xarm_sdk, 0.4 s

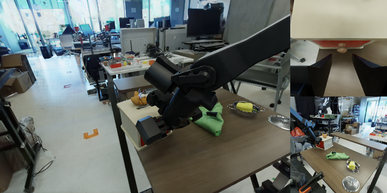R 494 290 75, 48 9 -87, 19 -98 1, 41. Camera 199 450 365, 84 -30 -46, -36 -93 -4
arm.set_servo_cartesian([493.8, 290.4, 74.7, 179.5, -29.4, 11.3])
arm.set_gripper_position(403)

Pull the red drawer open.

arm.set_servo_cartesian([509.8, 293.8, 58.7, 179.8, -30.3, 11.2])
arm.set_gripper_position(408)
